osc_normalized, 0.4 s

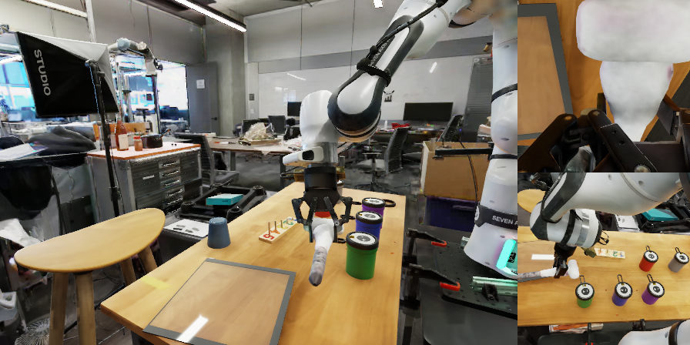R 386 273 138, -18 31 -93, -97 -20 12, 47. Camera 251 832 426, 46 -86 -23, -88 -48 -1

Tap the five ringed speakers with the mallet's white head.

[-0.110, 0.238, -0.127, -0.012, -0.052, -0.005, 0.83]
